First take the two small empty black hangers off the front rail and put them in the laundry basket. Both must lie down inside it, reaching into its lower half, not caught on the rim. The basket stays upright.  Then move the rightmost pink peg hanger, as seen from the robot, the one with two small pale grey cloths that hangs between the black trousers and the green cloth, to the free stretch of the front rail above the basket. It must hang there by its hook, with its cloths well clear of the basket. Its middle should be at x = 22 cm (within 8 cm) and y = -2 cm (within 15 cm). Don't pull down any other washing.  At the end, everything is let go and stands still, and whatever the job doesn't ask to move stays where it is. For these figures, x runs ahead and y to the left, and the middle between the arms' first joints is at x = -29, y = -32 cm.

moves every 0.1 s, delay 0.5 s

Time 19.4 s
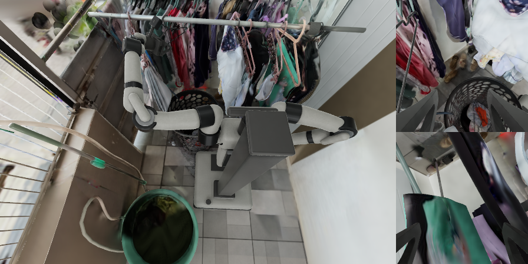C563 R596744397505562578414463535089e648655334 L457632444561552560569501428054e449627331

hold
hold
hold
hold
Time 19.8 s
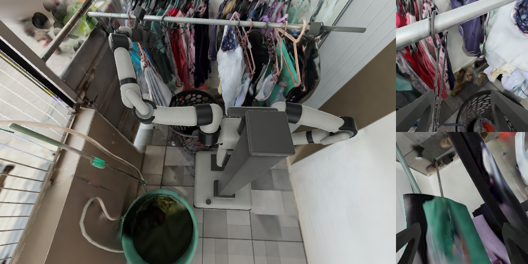C563 R596744397505562578414463535089e648655334 L445625451563542565572500430060e447630340

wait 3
L500504505499500501500
L499508510
L499519523497500502500
L498528533496500503500
L505530535496501502500
L508530533496502501500
L511521524
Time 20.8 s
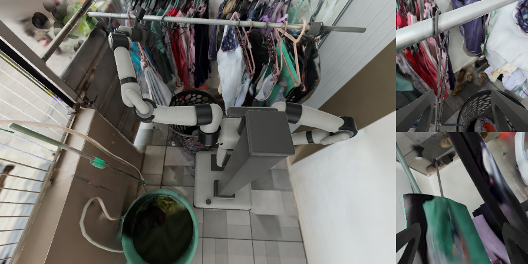C563 R596744397505562578414463535089e648655334 L445625453563543565572501430060e446631343

L514516518
L510510512
L508506508
L505503505500500501460
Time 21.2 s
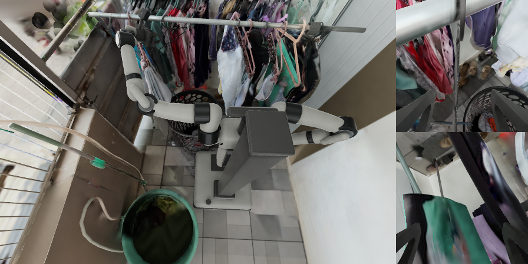C563 R596744397505562578414463535089e648655334 L444636465560549563572501431060e446637354

L502502502500499501460
L501501501500499500460
L501501501500500501476
L500501500500500500494
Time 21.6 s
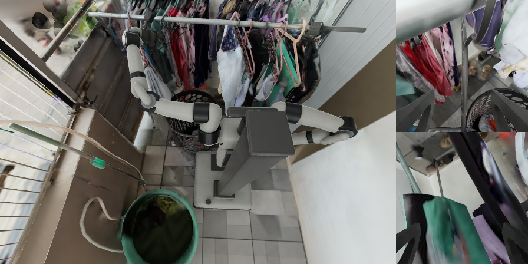C563 R596744397505562578414463535089e648655334 L448641471561549562572500430060e446640360

hold
hold
hold
hold
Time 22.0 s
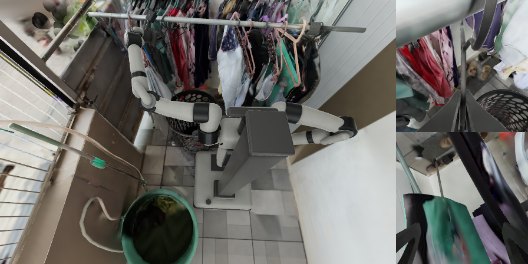C563 R596744397505562578414463535089e648655334 L449642472561549562572500430005e446641360

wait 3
L500499500
L500497500
L501492500
L500488500
L501485498
L500484496
L496484489
L492485484
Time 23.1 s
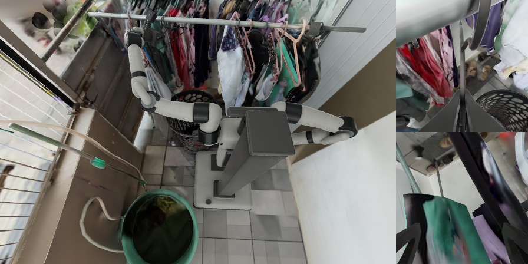C563 R596744397505562578414463535089e648655334 L449641472560549562572500430005e447641360

L488489472
L487492464
L488496470
L489499481
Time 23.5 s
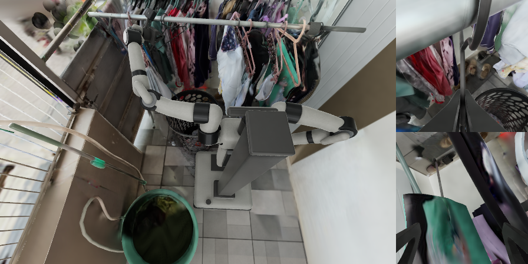C563 R596744397505562578414463535089e648655334 L448639471560551562572500430005e447639360

L497497492
L500497498
L502497500
L502497500
